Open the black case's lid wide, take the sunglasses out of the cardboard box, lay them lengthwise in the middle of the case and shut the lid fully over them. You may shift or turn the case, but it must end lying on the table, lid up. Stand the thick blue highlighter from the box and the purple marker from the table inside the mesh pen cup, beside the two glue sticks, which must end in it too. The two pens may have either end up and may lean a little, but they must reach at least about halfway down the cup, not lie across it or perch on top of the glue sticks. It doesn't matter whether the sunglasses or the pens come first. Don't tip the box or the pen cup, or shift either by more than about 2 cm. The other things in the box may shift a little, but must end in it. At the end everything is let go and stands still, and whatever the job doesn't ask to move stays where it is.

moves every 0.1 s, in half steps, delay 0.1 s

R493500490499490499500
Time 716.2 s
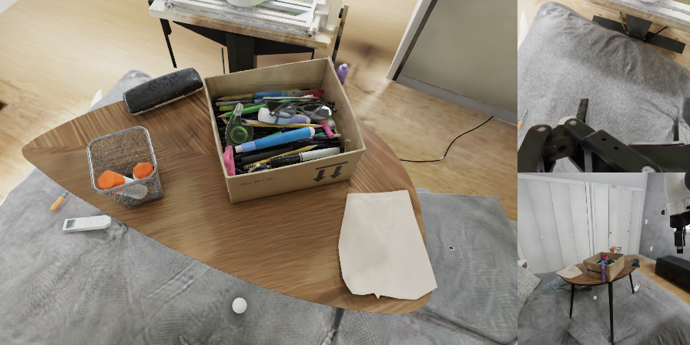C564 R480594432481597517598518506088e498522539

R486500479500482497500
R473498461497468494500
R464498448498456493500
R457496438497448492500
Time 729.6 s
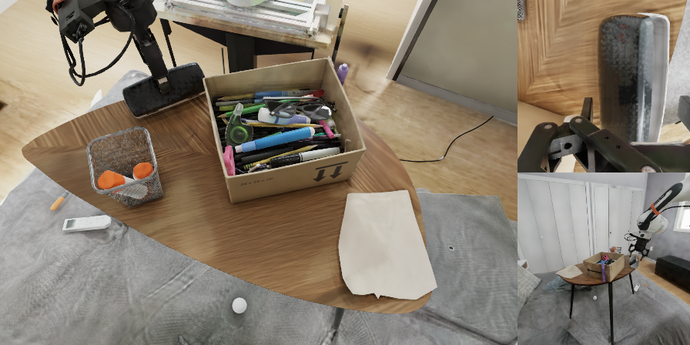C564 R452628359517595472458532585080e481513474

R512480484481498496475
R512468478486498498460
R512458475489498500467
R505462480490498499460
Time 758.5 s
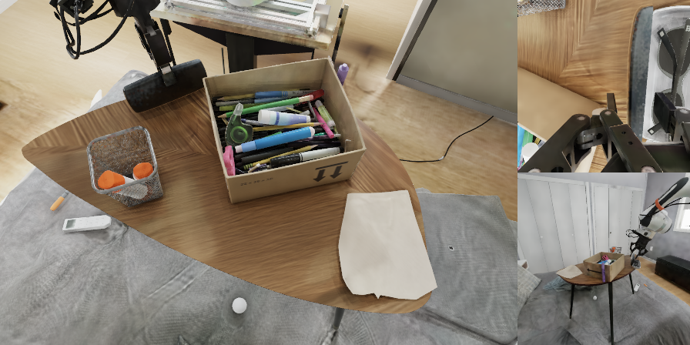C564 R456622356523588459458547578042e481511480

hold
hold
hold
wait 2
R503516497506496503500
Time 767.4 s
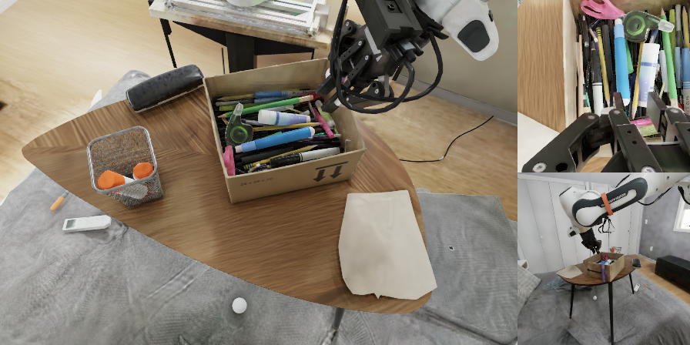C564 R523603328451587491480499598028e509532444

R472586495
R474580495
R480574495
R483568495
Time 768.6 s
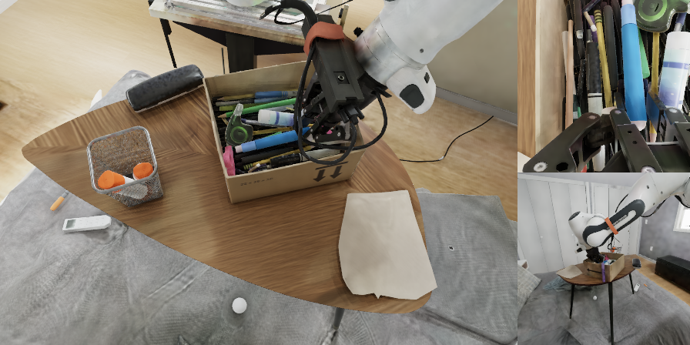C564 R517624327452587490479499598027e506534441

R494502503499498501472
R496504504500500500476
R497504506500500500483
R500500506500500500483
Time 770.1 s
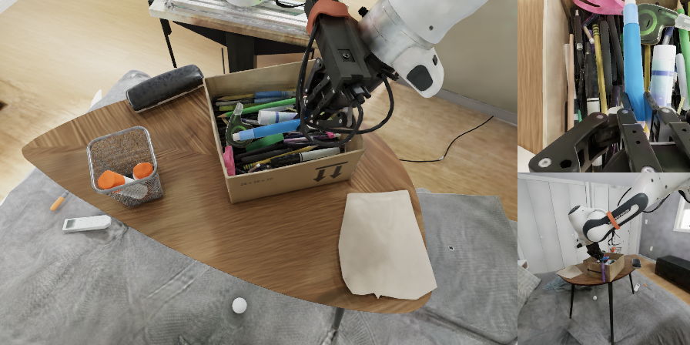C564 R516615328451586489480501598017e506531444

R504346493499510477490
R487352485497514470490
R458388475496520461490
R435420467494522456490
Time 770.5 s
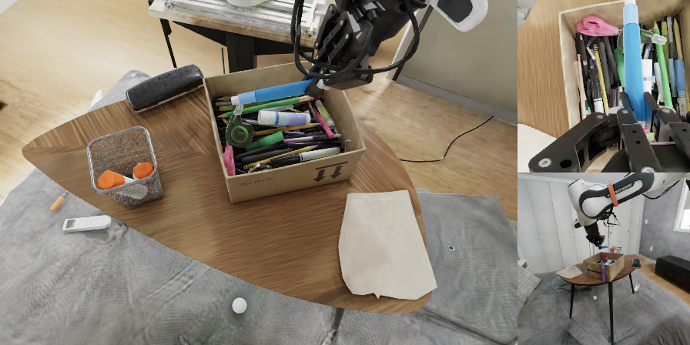C564 R516592329458590489489506599017e504528448

R445456471496516466490
R441472470496516466490
R442478465493518463490
R459482468493512469490
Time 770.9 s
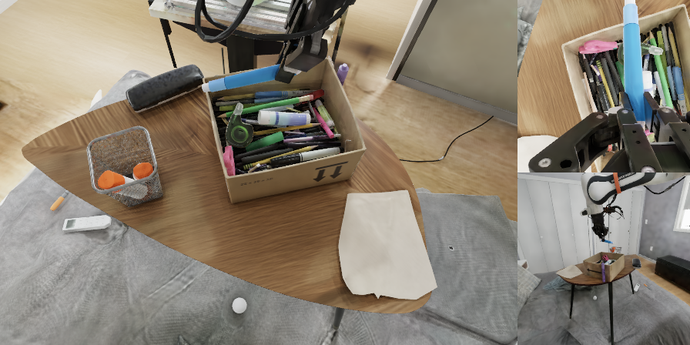C564 R506585326472596492504510599017e497526448

R446474464490516466490
R442470463487518464490
R455474466488512469490
R445472465487516467490
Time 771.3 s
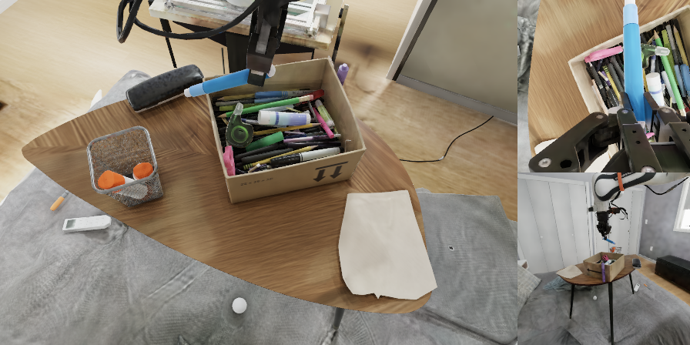C564 R497583323486599491517511598017e492525448

R438472464486518462490
R453476468489512471490
R442476465488516469490
R439476463486518465490
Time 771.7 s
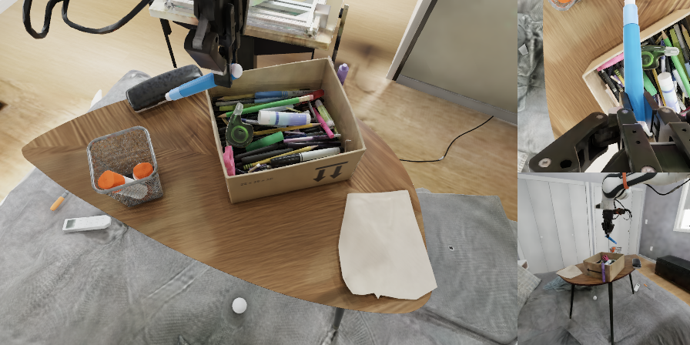C564 R488581321500599487530512595017e486525449

R429476459484522458490
R416476455483526454490
R412480454481528455490
R412486451481528455490
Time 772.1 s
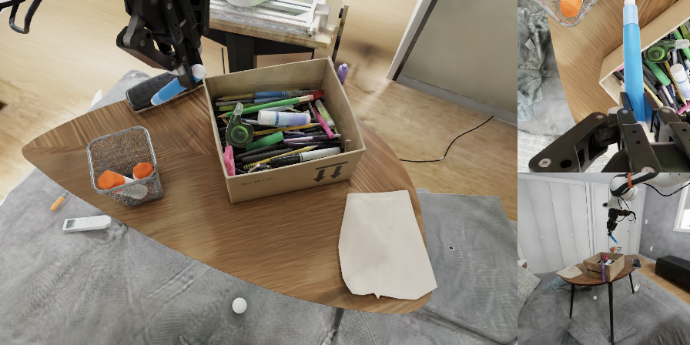C564 R477578318517597481546509588017e480525449

R417492451481526455490
R417496451481526455490
R417498451480528457490
R417498451480528457490
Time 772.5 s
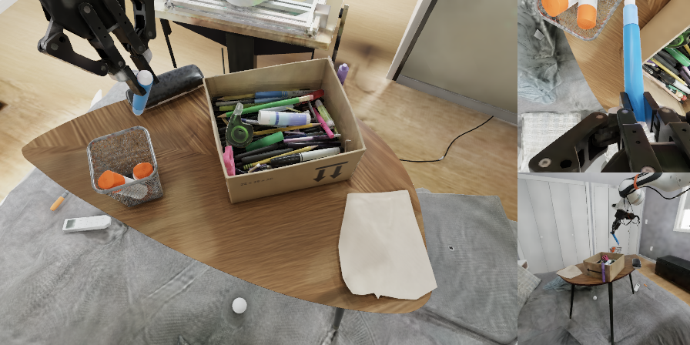C564 R464578314534589471562502578017e473526449

R418498454481528458490
R423496456482526461490
R440494461483518471490
R452492464485516475490
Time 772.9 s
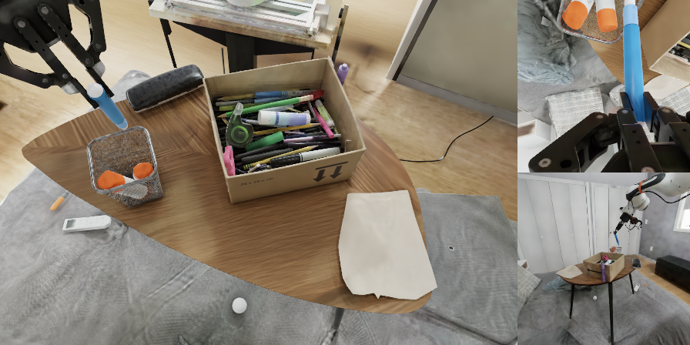C564 R452579310545579459573492567017e467529448

R459490465485514478490
R463488466485512481490
R463490469487512482490
R466490472487510485490
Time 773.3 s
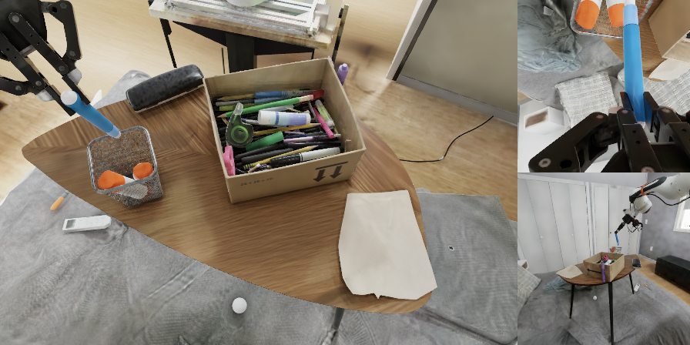C564 R446579308550573453578487562017e463530448

R469490474488508486490
R474490476490508488490
R472490477488508489490
R471488476488508489490
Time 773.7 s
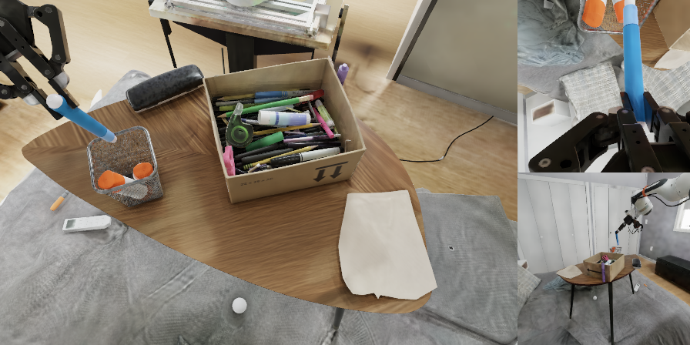C564 R443579307552569449579483558017e461531448

R472490477490506490490
R478490480491504492490
R484490479491502495490
R488488481491502497490
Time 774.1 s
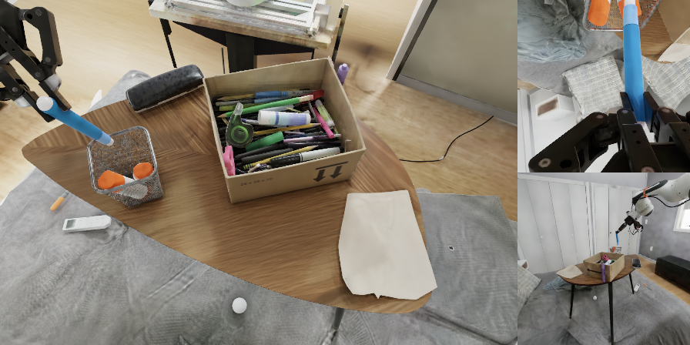C564 R441579306553566447580481556017e460532448

R488486481491502497490
R488486481491502497490
R487486482493502499490
R488490483493500499490
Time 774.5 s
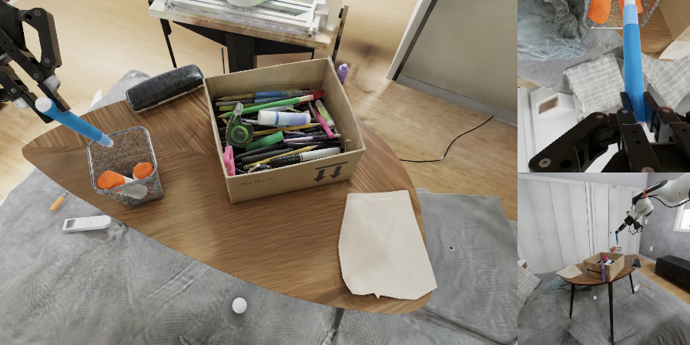C564 R441579305553565446581480556017e460532448

R490492488
R494496489
R497498494
hold
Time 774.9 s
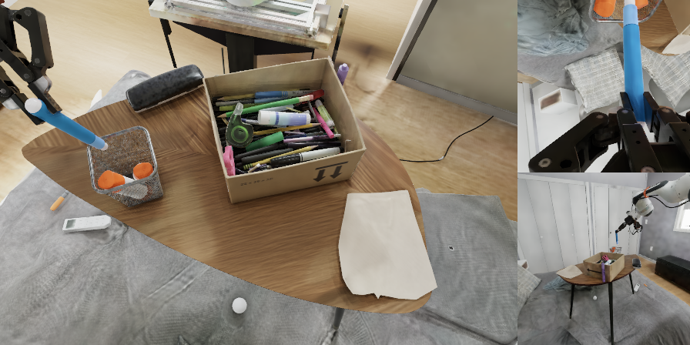C564 R439578304553564444581481556017e459533447

hold
hold
hold
hold
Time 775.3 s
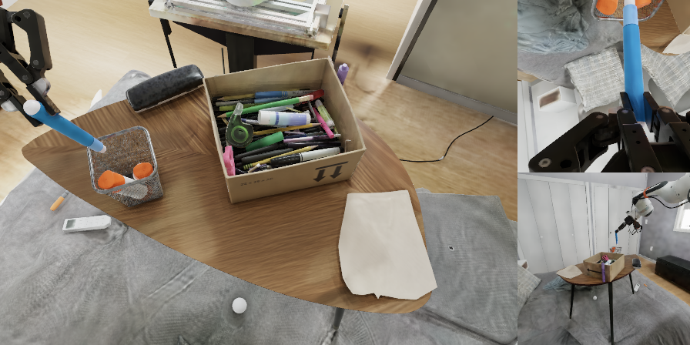C564 R439578303554563444580482556017e459533447

hold
R499524504499500499490
R497548506496502499490
R496576507
R497596509
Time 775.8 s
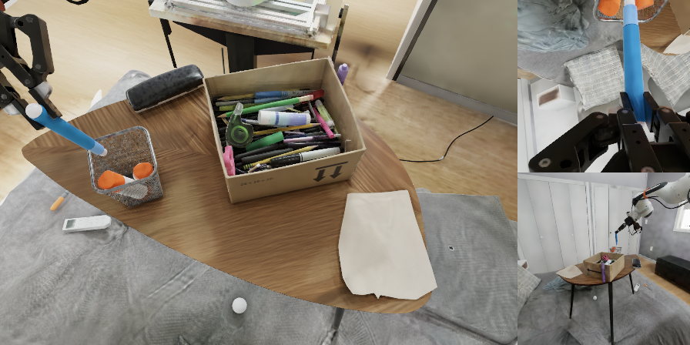C564 R439580303554562443580482557017e458534447

R502580510
R503576508
R503574508
R503570508
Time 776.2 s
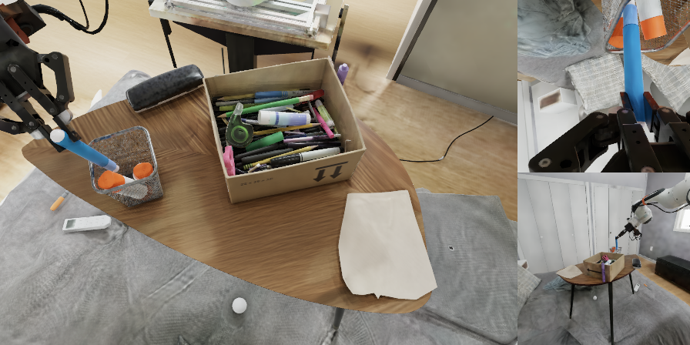C564 R438593303554562443580482557017e457535446

R503566508
R502560507
R502552507
R502534507
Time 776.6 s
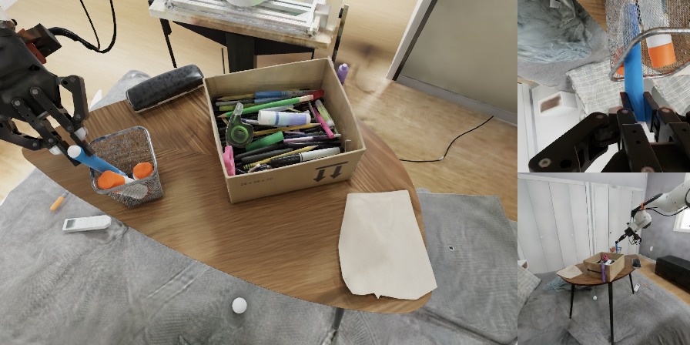C564 R439603303554562443580482557017e457536445

R502520507
R502508507
R502502507
R502502507500500500525
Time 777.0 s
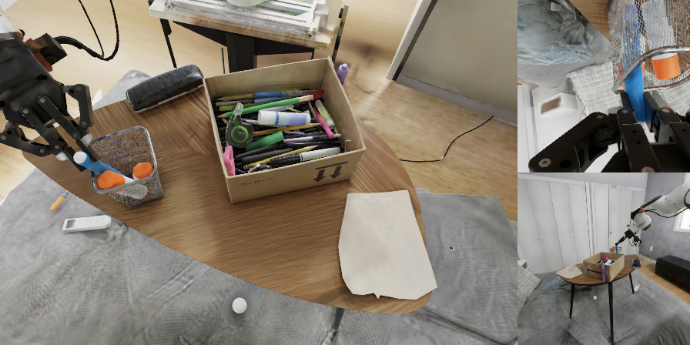C564 R438606303554562443581482557017e456537444

R503500508500500500525
R502498507500500500524
R502498507500500500517
R503496506500500500508
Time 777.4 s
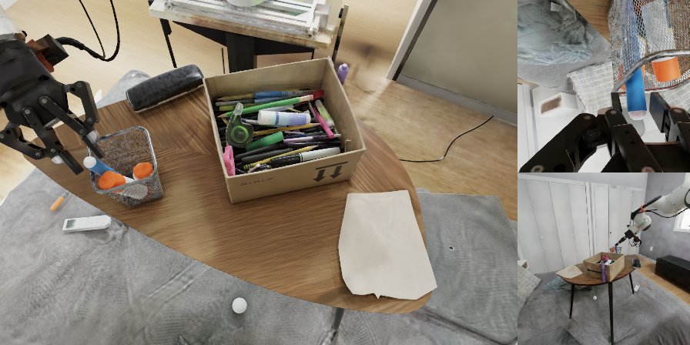C564 R439606304554561442581482557038e456537444

R502498504
hold
hold
hold
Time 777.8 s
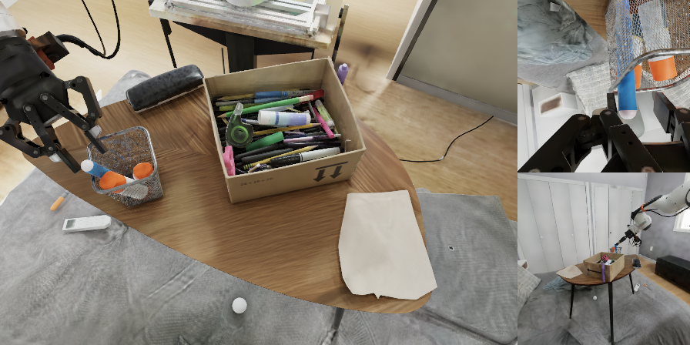C564 R439606304554562442581483557042e457536445

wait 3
R497474500
R496448502
R497404506503502500500
R500372511504504498500
R529392527514516497500
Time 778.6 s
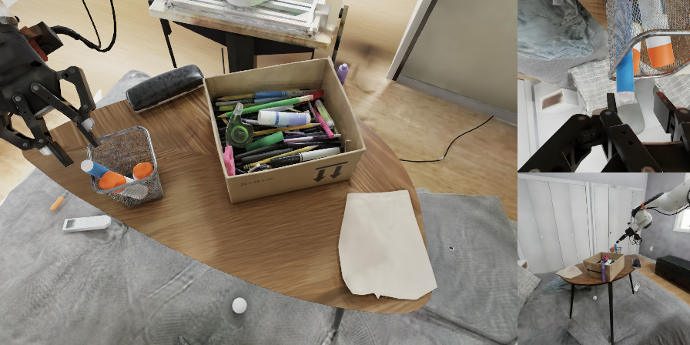C564 R438599304553561441581484556042e458534447

R552430540521526498500
R560472544524526498500
R573502548525532499500
R576512554528538499500
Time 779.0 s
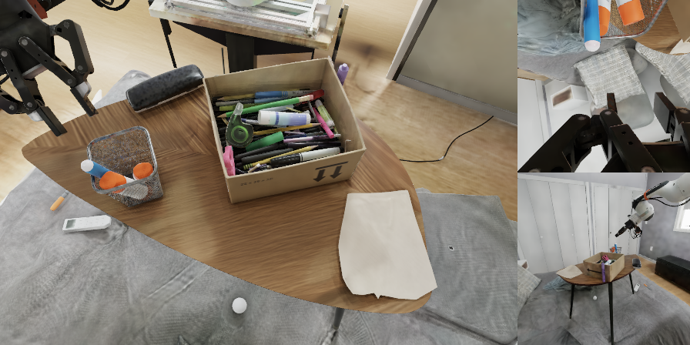C564 R445585307549562438586480547042e464526453

R560514550524534500500
R564508554524536500500
R567504557525540499500
R554504550523534499500
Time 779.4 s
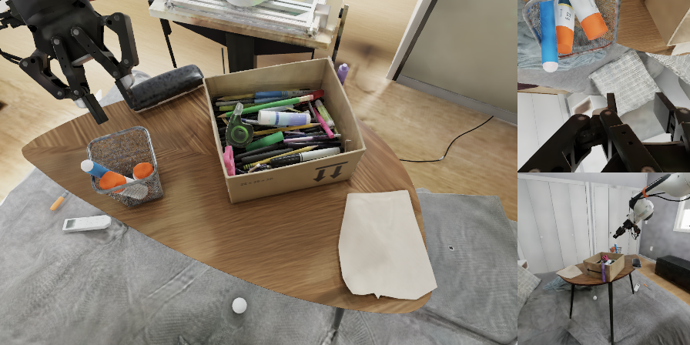C564 R456587312539568438592475530042e472520460

R563500550523536499500
R564500551523540499500
R554500545520536499500
R563498544520538499500
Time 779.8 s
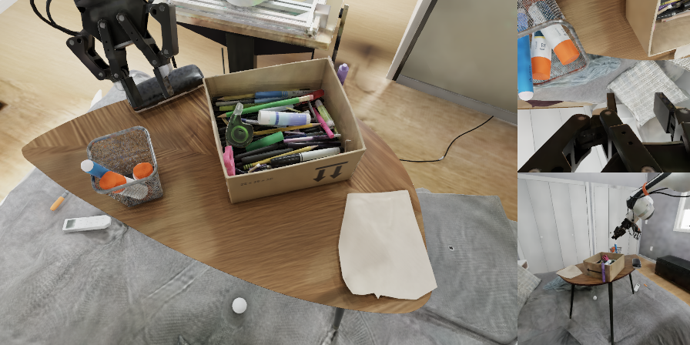C564 R466587318529574439595472512042e479515468

R567498546521540498500
R555496540518536498500
R561496540518538498500
R565496541520540496500
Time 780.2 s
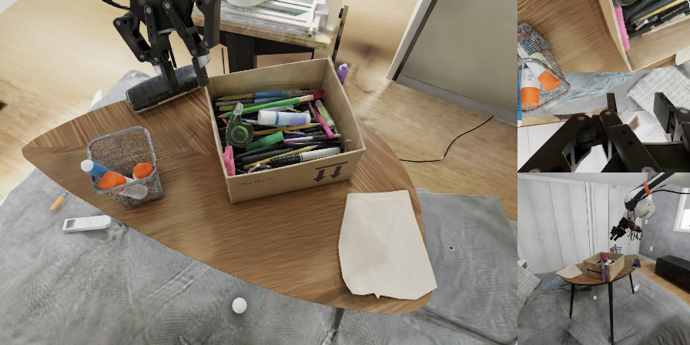C564 R477588324520579442596471493042e484513474

R555496535517536497500
R562498536517538497500
R567498537518540498500
R556500533515536498500
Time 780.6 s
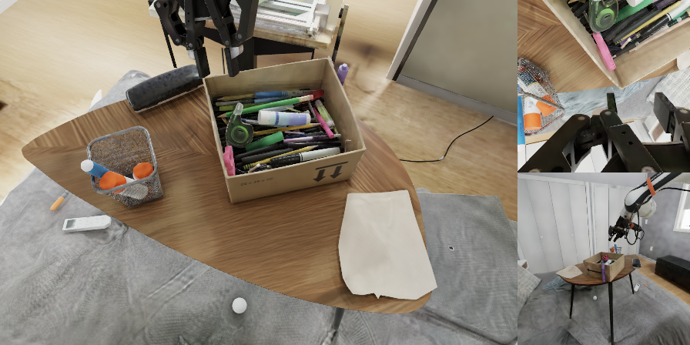C564 R486588329511584447593472475042e487511479

R564500537518538498500
R565502541521542498500
R554500536520538499500
R559500536520540499500
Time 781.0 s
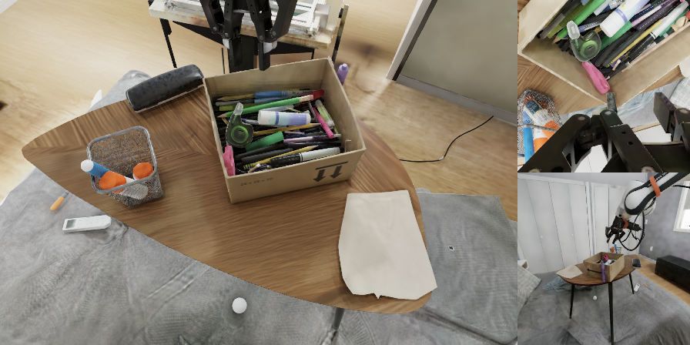C564 R497589335504588452587473458042e489511481

R562502536521542498500
R553498528518538498500
R558496526517540499500
R562496527518542501500
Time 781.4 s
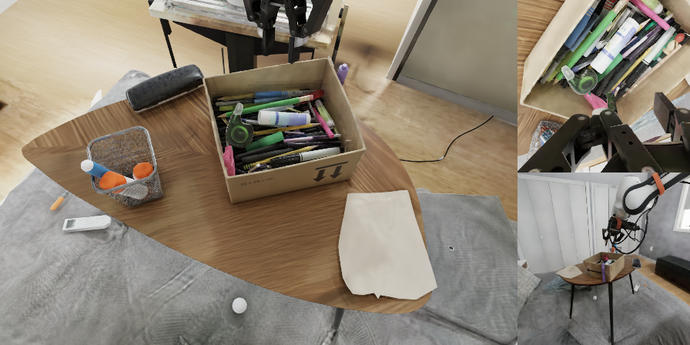C564 R508592341498592461578477442042e491511483

R552496521518538501500
R559496519518540501500
R563498517518544501500
R554500509517540502500
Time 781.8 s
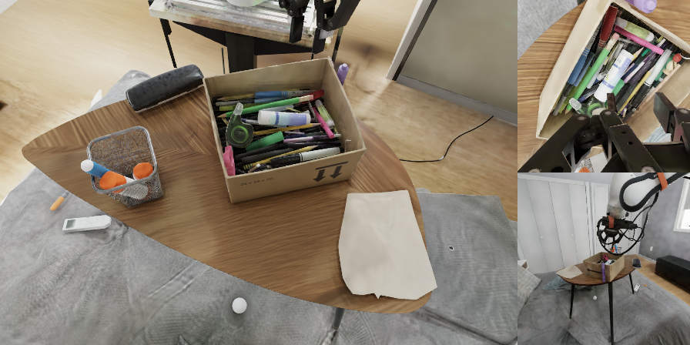C564 R518592348493595470567482428042e493511482

R561502510518540501500
R564504513518542501500
R555502508517540502500
R553500505516538501500
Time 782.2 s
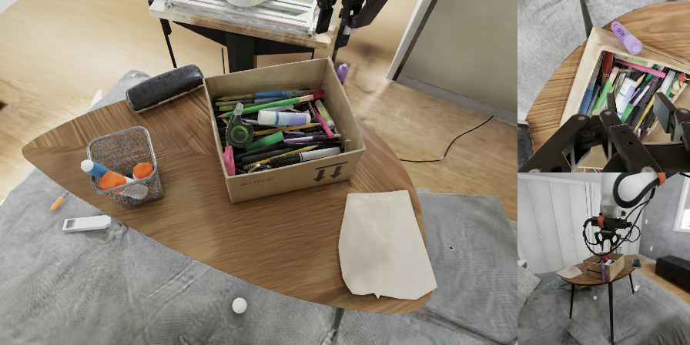C564 R528594354490597480554488416042e494511479

R547498502514534502500
R540498498514532502500
R535498497511528502500
R528496493509524503500
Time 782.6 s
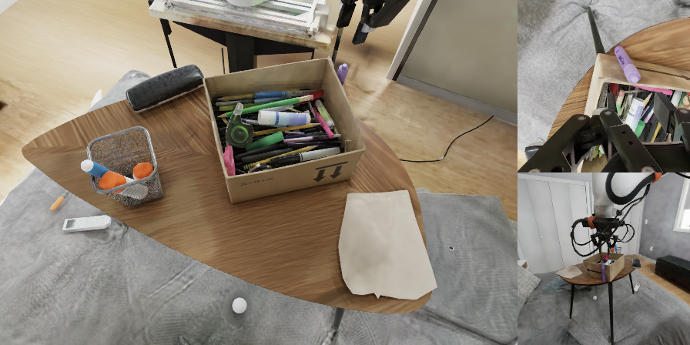C564 R536595357489599488542494410042e496513475

R522496491509522503500
R518494492507520504500
R517494491507520504500
R518494492506518503500
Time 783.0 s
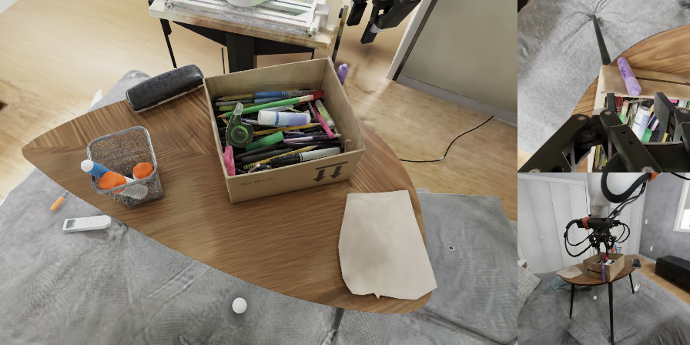C564 R539596359488599492536497407042e496514472

R518494492506518503500
R515494492506516503500
R510494490506514503500
R505494488503512503500
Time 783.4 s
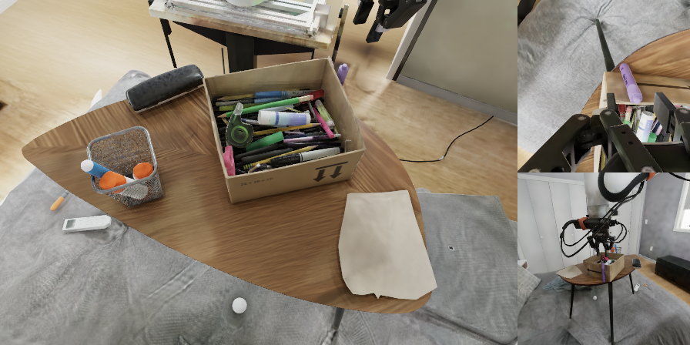C564 R542596360488599494532499405042e497514471

R502492486503512503500
R501492487503510503500
R501492487503510503500
R501492487503510503500
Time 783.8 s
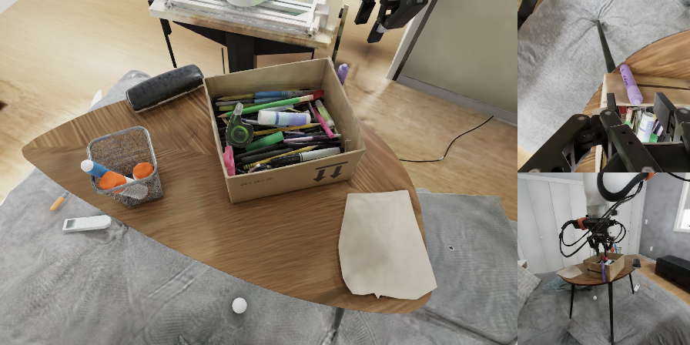C564 R542596360488599495531499405042e497514470

R501492487501508501500
R499494486
R498496490
R497498494
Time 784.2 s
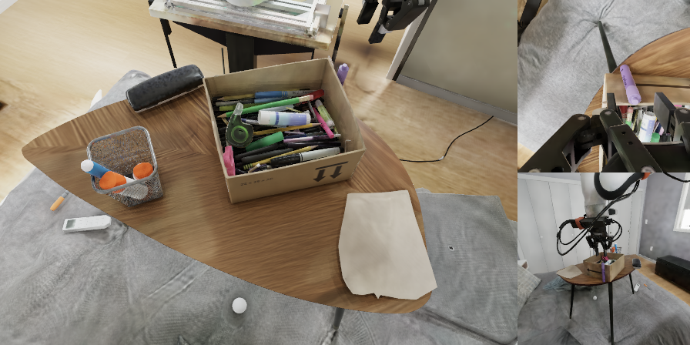C564 R543595359487599497528501404042e497515468

hold
hold
R497498503
R497498503
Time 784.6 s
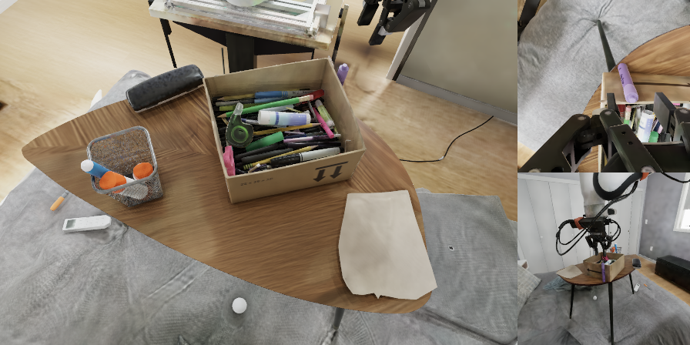C564 R542595358487599497527500404042e497516467

R497498503
R497498503
R497498503
R497498503
R497498503
R499498504
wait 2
R499502504
R499504504
R497504503
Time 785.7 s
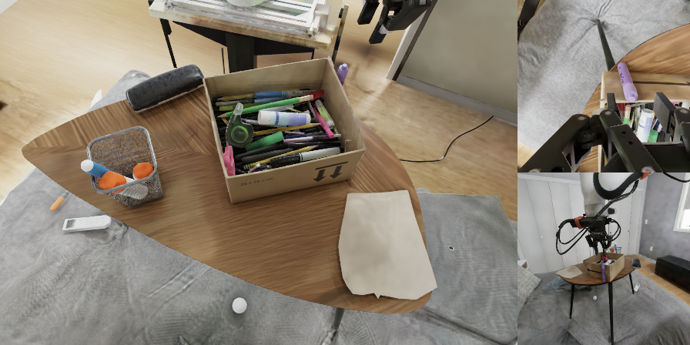C564 R542595358487599496527500404042e497515467

hold
hold
hold
hold
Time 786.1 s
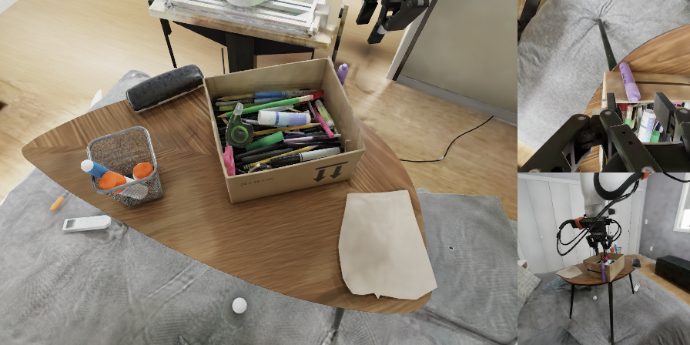C564 R542595358486599497527501404042e497515468

hold
R493516490
R482534484
R473556473
R469572466
R476578467
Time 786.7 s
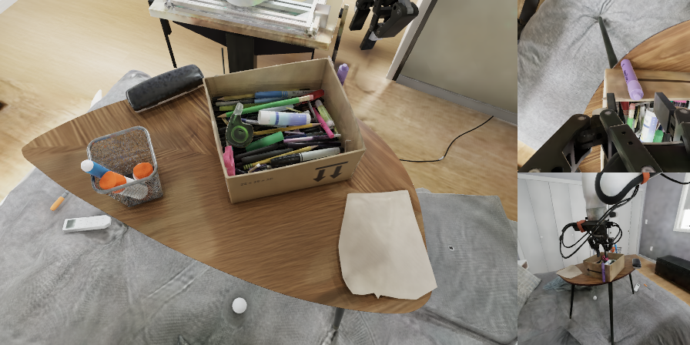C564 R539599357486599497526501404042e497515467

R485578472
R495570479
R499562483
R502540486
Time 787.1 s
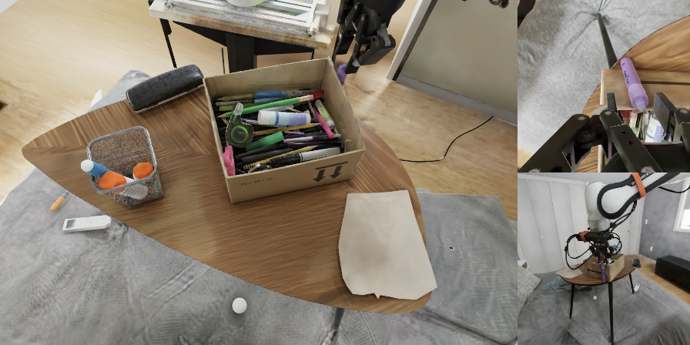C564 R536610355486599498527501404042e496517464

R504524487
R504510487
R504506487
R504506487
